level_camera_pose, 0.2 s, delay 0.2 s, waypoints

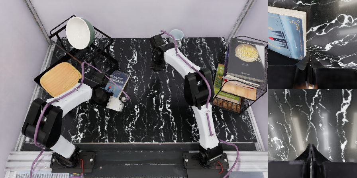R 108 909 656, -6 90 43, 99 12 -12, 0. L -181 913 458, 17 97 18, -33 22 -92, 0. Camera 975, -1 86 50, 100 1 0
R527727414494590543599512488000 L455728365517597518467522408000

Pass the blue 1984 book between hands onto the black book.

R507726418464584540590542494000 L455728365517597517467522408000
